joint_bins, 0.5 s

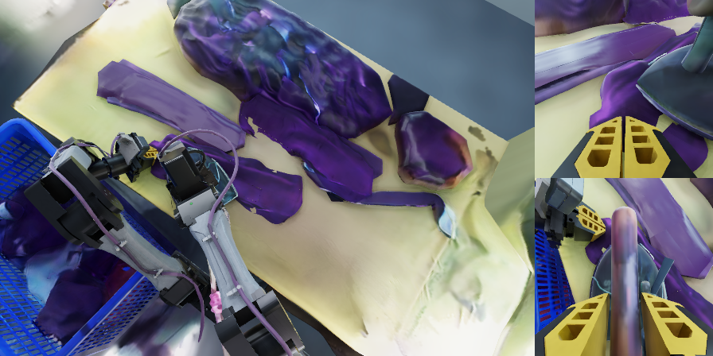R joints 66 120 93 -27 -2 -3, 212 335 109, 21 56 -80, 94 -35 0, 30. L joints 78 130 81 -52 58 105, 209 488 22, 81 -27 -52, -33 -94 -3, 0. Camera 150 46 888, 21 15 -96, 59 -81 0

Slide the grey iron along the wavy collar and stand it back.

122 118 127 111 126 124 1 128 127 127 129 128 129 1
